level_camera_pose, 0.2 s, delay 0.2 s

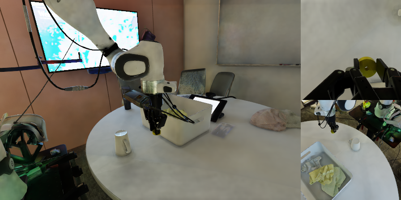R -1 309 554, -2 100 2, -54 -3 84, 35. Camera 473, -2 30 95, 100 6 0
R500577389498600502446497584035

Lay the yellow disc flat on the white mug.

R468574406500600501438500578000
